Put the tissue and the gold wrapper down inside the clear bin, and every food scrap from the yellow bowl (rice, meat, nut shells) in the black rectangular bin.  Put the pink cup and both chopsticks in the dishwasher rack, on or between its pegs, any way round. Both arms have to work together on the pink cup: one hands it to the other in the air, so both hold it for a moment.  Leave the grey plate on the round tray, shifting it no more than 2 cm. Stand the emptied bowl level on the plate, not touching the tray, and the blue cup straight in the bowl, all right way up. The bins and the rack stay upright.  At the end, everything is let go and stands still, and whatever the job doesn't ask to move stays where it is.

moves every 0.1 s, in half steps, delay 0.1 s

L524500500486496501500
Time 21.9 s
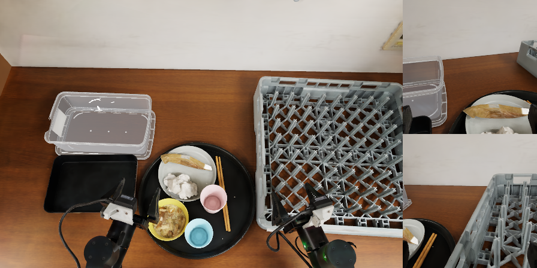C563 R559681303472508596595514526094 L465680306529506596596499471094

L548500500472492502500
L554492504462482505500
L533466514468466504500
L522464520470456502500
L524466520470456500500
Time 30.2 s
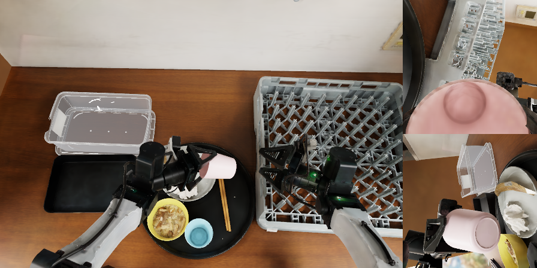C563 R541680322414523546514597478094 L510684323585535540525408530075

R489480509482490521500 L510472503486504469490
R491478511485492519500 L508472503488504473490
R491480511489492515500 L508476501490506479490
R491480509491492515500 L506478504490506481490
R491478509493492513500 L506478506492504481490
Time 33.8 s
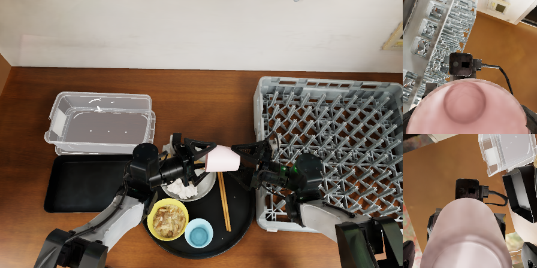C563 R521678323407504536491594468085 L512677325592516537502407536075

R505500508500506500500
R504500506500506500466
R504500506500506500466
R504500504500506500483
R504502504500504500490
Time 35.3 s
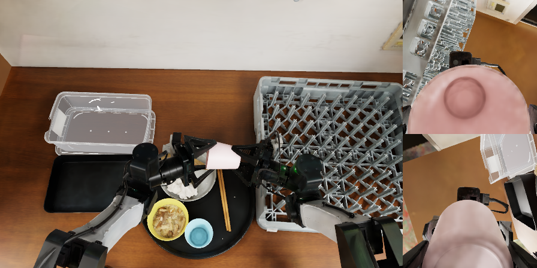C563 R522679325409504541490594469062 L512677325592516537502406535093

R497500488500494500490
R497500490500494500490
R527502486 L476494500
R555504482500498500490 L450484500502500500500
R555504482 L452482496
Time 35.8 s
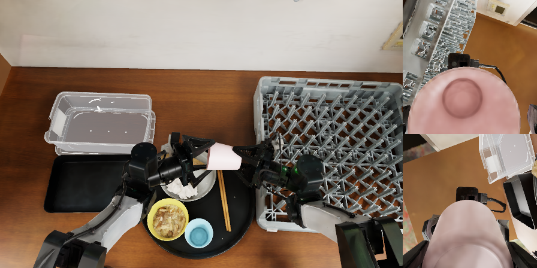C563 R524680324409505541490594467062 L509677326591516539501407536093

R555486490503498490490 L462480499502502506500
R560474497504496480490 L464488503495502514500
R564454503516498467490 L477492508492498523500
R557436512529498458490 L495494508492496529500
R553438512534496449490 L503512512488492533460
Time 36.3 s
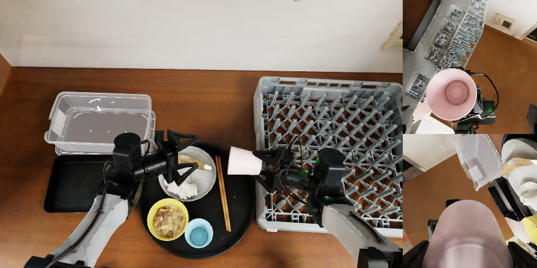C563 R538683322412522542496585448062 L501676327587528540507412546093

R556446518534498445490 L502524520485488535460
R560462525530500442490 L500532522483486537470
R562474527524502442490 L500540524479484540489
R564478527518502440490 L498546524475484540495
R568480525512504441490 L498546522475484540500
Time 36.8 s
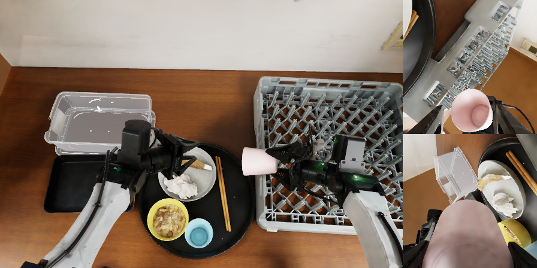C563 R547679321423548541522581446062 L500679329575554539522424562043

R566482525508504441490 L496542524477484540500
R564488523504504442490 L496542522475482540500
R566494521500504444490 L496544520473482540500
R570494519496506444490 L495544518473480540500
R572492519494508444490 L493544519473480540500
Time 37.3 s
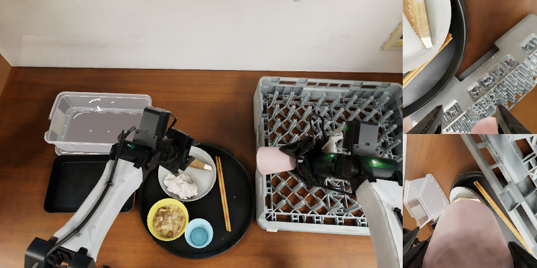C563 R559677322444572541545568442062 L499684332555577532532445577043

R574490518494508442490 L493544519473480540500
R573490516494508442490 L493546519471480538500
R569492515492508442490 L493546517471480538500
R569492513490508443490 L491546517473480540500
R569490511490508443490 L491544517473478540500
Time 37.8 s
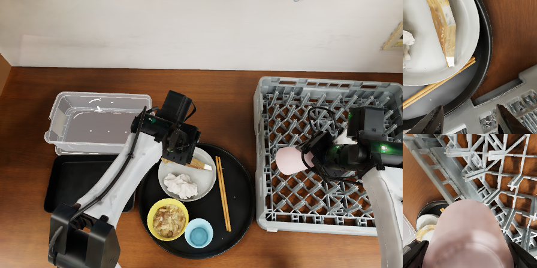C563 R571676323474589536560545434062 L497689335531593520534470589043

R571488511490508443490 L489550513471478540500
R573486510490508443490 L489558509469478542500
R571488511490508445490 L488566505475484534500
R565488511490508449490 L492568501484488525500
R553488510491506457490 L492558495489492517500
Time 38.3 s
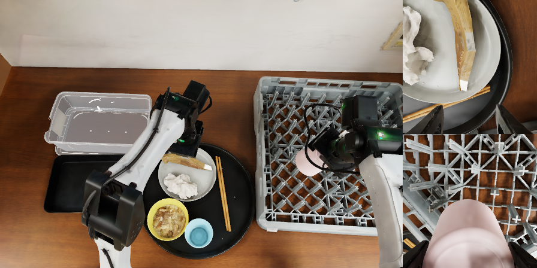C563 R583676323505596528566518427062 L495697337508600504527494596043

R539496507494504468490 L495546490491496515500
R529504506496502476490 L497542488491498513500
R518508505497502482490 L499544488489500511500
R514516503497500486490 L501542488489500509500
R510522499495500488490 L501540488491500509500
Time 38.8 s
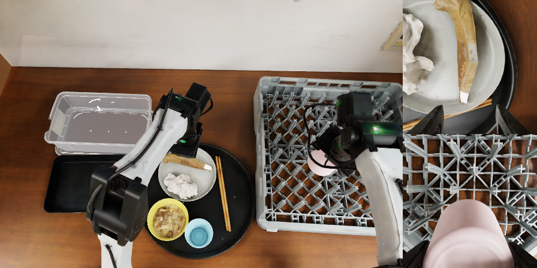C563 R589676324521594525566506425062 L494700338504600503525496597043

R510522499495500488490 L501538488491500509500
R510518503495500488490 L501538488491500509500
R508512505497500490490 L501538488491500509500
R506512504497500490490 L501534488493500509500
R504512502495498492490 L503532490493500509500
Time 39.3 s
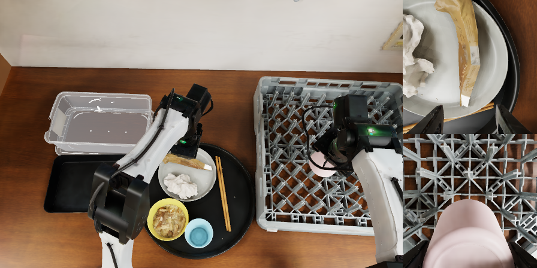C563 R591679324525594525566503424062 L494702338503600501524498597043

R502510502496498494490 L503532488493500509500
R502506502496498494490 L503530488492502507500
R502506502496498494490 L501526490494502506500
R502506504498498494490 L497516492496500504500
R502506504 L497512492
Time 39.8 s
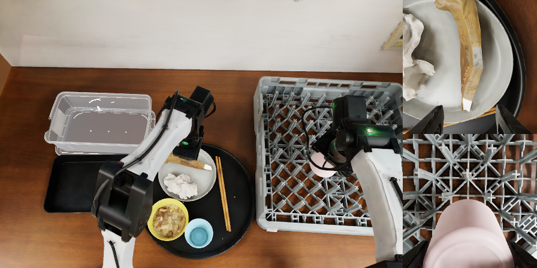C563 R591679324526594524565501424062 L494704337501600500525500597043

R500506502 L497510492
R500504500 L498508494
L498506496
L500502498
hold
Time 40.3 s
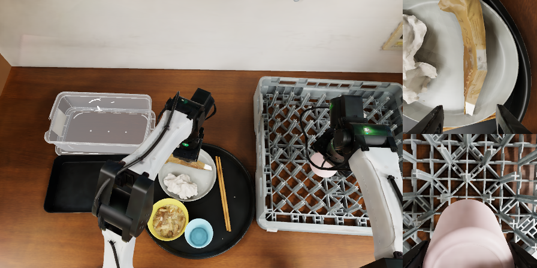C563 R591680324528593524566499425062 L494706336500600499524501597043

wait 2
R496500504498500502490 L492528501496498500500
R493500509 L484558499494496502500
R493498509 L484552497492496503500
R494490506 L489552493494498502500
R498484506 L498548500
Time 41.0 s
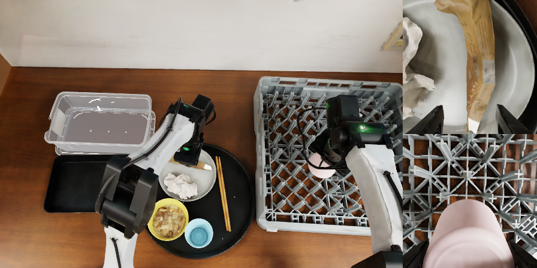C563 R590682324528594521567497426062 L494713335498600496524504597043

R498498498502502502490 L496552498
R497514492 L492554497
R497544492498502502490 L492542497
R497564492 L492532499
R498546494498502502490 L492516501
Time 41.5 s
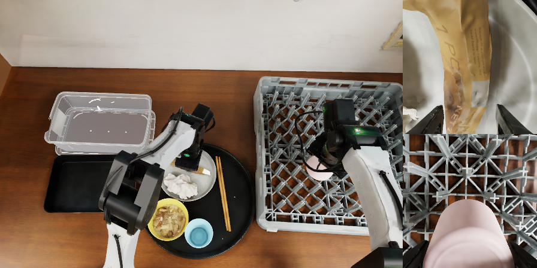C563 R590687324528594521567497426062 L494724335499600496524504597043

R500550494 L497500510502500500500
R498556498 L502490520504500498500
R498568496 L501490518
R499570492 L502490520
R500554494 L501490518
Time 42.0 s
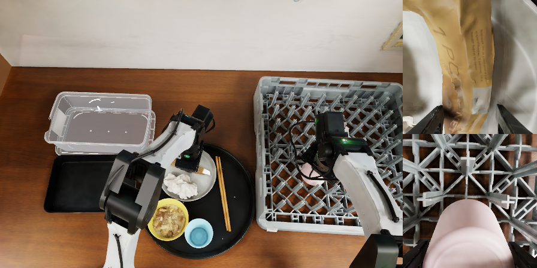C563 R590700324528594521567497426062 L494725335499600496524504597043

R500542494 L501490518
R500522498 L499490518504498498464
R500508498 L499490518504498498464
L501492514504500498482
L501494508502500500484
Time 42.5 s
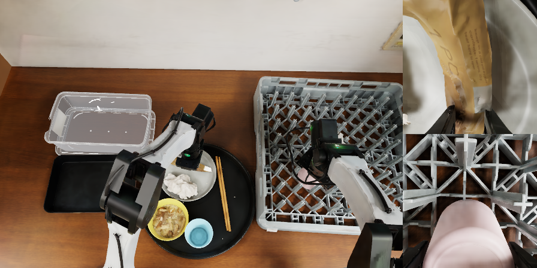C563 R590707323527594519567496426062 L494724336499600497524503597024

L500494506502500500485
L498496504502500500485
L498498502
R500500500500502502516
R500500500500502502516 L496500498500500500488
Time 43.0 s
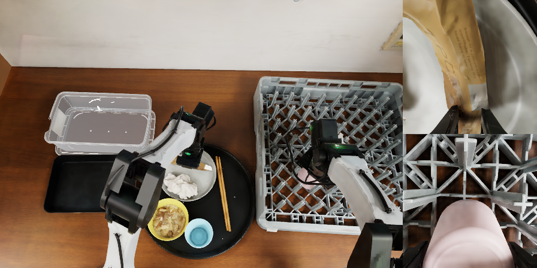C563 R590707323527594519567496426064 L495723337500600499524502597019

R500500500500502502511 L496502498500500500490
L496502496500500500491
L496502496498500500491
L496502496
L498478498502500500490
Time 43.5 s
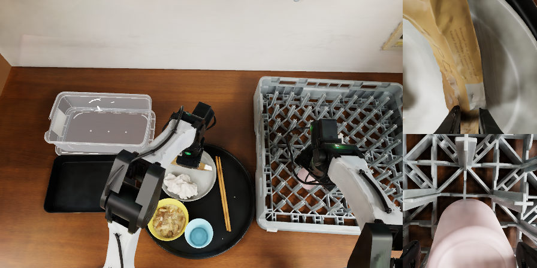C563 R590707323527594520566496425076 L495723337500600499524501597016

L498454500504500498490
R499454508506500500500 L492428505506498498490
R499410518512500499500 L487406513508496497490
R498386522516500499500 L486390529516496495500
R496378524520498498500 L484388533520496494506
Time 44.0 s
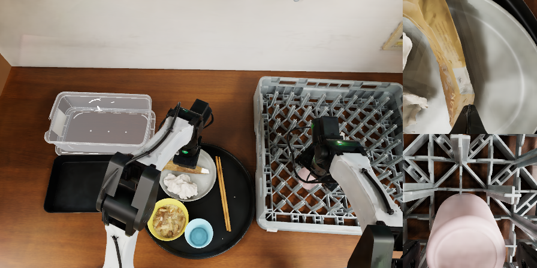C563 R590702323527595517566495425076 L492717336498600496523504597001

R471406508514488501500 L479390534522496494508
R446432500510478501500 L475392534524496494506
R500500500500500500500 L500500500500500500500
R500500500500500500500 L500500500500500500500
R506502500 L504508494
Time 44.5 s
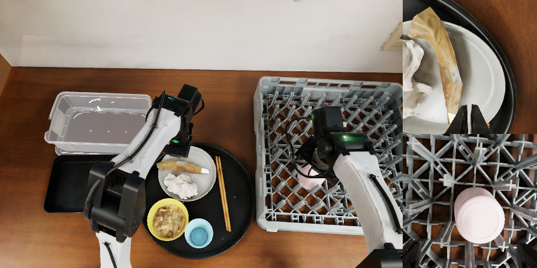C563 R586691323525594521569498428076 L487705340499600503520498598006

L504502494
L506502494
L504500476497496510536
L501498456495492518536
L499500456496486526517
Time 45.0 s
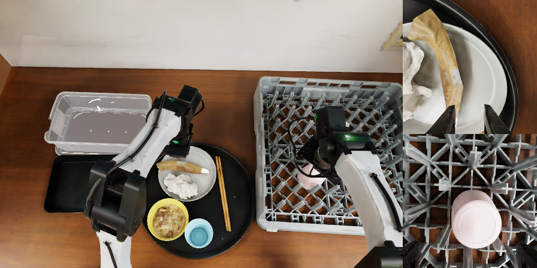C563 R587691323525594521569498427076 L486706339497600501519499598033

L505494465500484528500
L507488483506486520500
L506490496505490512500
L498520494503492508500
L493548488498494506500
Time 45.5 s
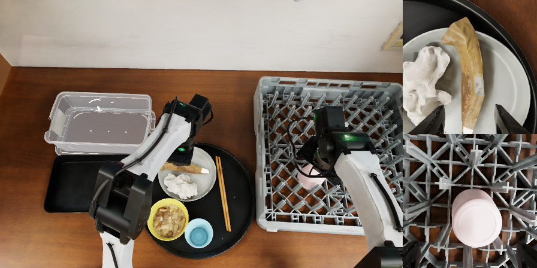C563 R586691323525595521569498427076 L485707334484599499513503599041

L493548485494496504500
L497552484494496504500
L503560492
L501568488
L499568484494498504500
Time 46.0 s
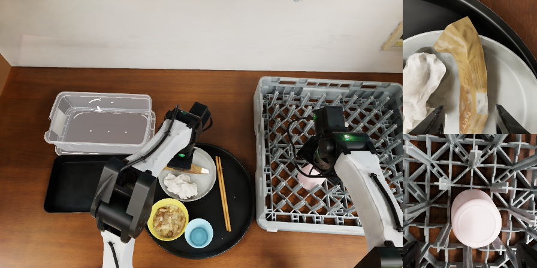C563 R586691323525594521569497427076 L484716333483599499511503599041

L501554486
L501542490
L506520500500498500500
L511504507502498500500
R485490493502494500500 L511500507
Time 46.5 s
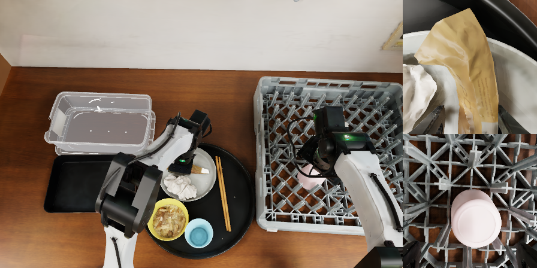C563 R586691323526594521569497427076 L484724332482598498511504599041

R471482488502486500500 L510500505
R448482482502478500468 L510500505
R434490479500472500468 L511498507
R424502476498468500484 L511498507502498500466
R424508474496466500500 L511498507502498500466
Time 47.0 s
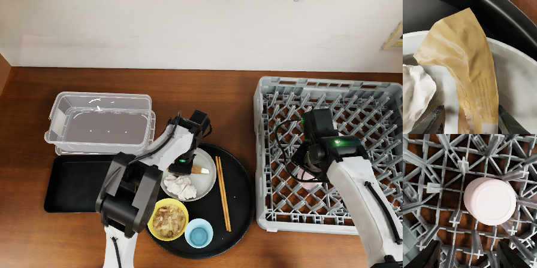C563 R577688321523594525577498436045 L484724332482598498511504599032

R424508474496466502500 L509498507504498498484
R426504476496466502500 L506500504502500498485
R424512474492466503500 L504498502500500500486
R422520474490466503500 L504498502502500500486
R418512478492466505500 L504476504504500498490
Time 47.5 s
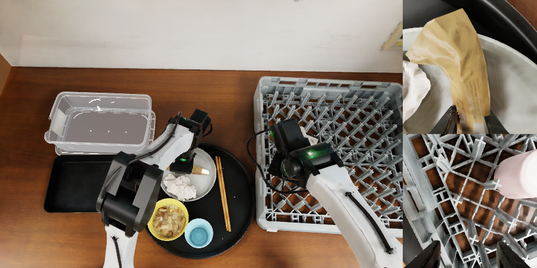C563 R561689317517594528589497455045 L485724333483598499510503599022

R414504482494466506500 L504454502504502498490
R441502488496476504500 L506456506506502498490
R439506491496476504500 L505436510508502495490
R433508489496474504500 L501414508508504495490
R420522482492468503500 L493396517512508497490
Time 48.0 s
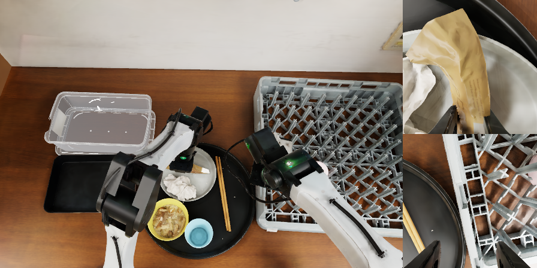C563 R547690313511595529596497473045 L484720333481598497509505599021

R420534478490466503500 L486392527518510495490
R418536480492466503500 L472398532518514497490
R418536480492464505500 L462404531516518499490
R422542478490464503500 L452406534516518501490
R424548478490466503500 L450406534516520503490
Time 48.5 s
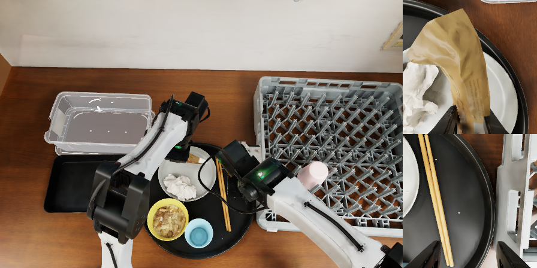C563 R531694309504596529600498495045 L482705337482598504515499599021

R444554482492474501500 L449406536516522503490
R465558485492482501500 L447408536516522503490
R485554487492488499500 L441424539514522505490
R489548487492490499500 L437438539510524505490
R491538489492492499500 L433446539510524505490
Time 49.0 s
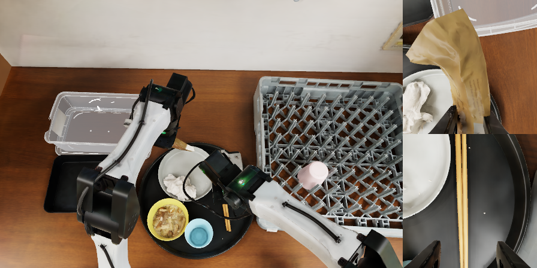C563 R522701308499596528600499507045 L473693345482598512525493597021

R493532490492492501500 L429448542508526505490
R495526492492494501500 L427458542507526508490
R497522490492496501500 L427466546507526508490
R497520492494496498500 L427484544505526508490
R497520492494496498500 L427494546503526508490
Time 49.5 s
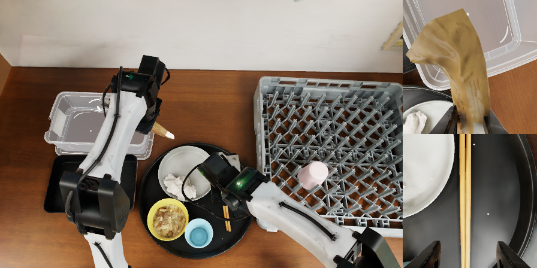C563 R521703307498596528600499509045 L460685354481596520536487592021

R497520492494496498500 L427498548503524508490
R498518494494496500500 L430496550502524506490
R498510496 L430498550502524506490
R498504498 L432498549502524504490
L454500534502520502490
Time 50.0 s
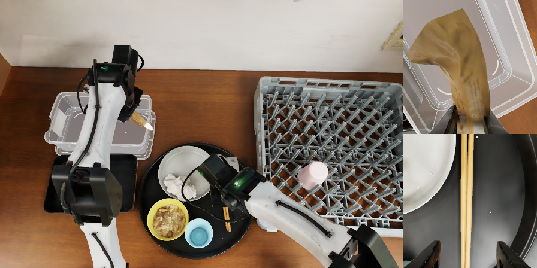C563 R521705306498597525599499511045 L445685364479595524546488588021

L462500529502520500490
L468498529502520500490
L464498533504518500490
L470500524502514498490
L477504518502512498490
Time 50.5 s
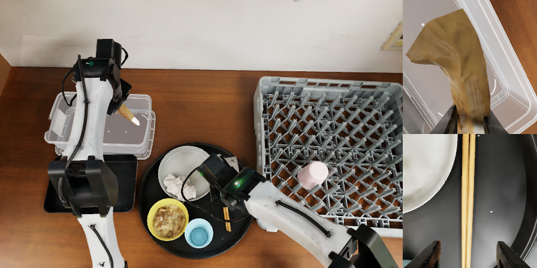C563 R521706306498597524599499512045 L437685370479594527553488584021

L481506515502510498490
L483508513502510498490
L483508513502508498490
L483508513502508498490
L483508513502508498490
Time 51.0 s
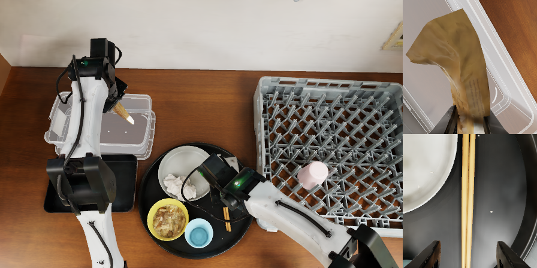C563 R521706306498597524599499512045 L434687373480594528556488582021

L487504511502506498490
L489502509502506498490
L491500509504506498490
L491498509504504496490
L492500503
